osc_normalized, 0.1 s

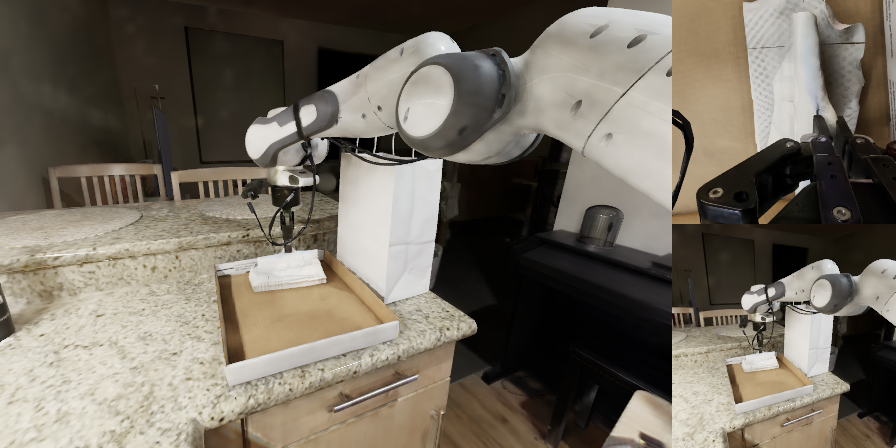R 781 17 93, -4 2 -100, 90 -44 -4, 9. Camera 97 361 392, 77 -56 -29, -59 -81 2

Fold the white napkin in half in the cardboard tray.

[0.000, 0.000, 0.000, 0.000, 0.000, 0.000, 0.99]
